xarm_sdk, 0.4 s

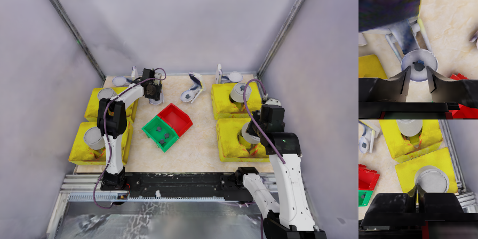R 208 -324 224, 71 -16 -69, -30 -95 -9, 3. L 514 158 53, 54 -15 -83, -28 -96 -1, 42. Camera -111 -23 857, 49 3 -87, 0 -100 -3
right.set_servo_cartesian([207.6, -323.6, 224.5, -172.7, -46.2, -22.7])
right.set_gripper_position(29)
left.set_servo_cartesian([513.7, 157.6, 53.0, -179.6, -34.1, -16.4])
left.set_gripper_position(430)

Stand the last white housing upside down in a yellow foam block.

right.set_servo_cartesian([212.6, -323.7, 217.6, -173.6, -43.0, -23.1])
right.set_gripper_position(0)
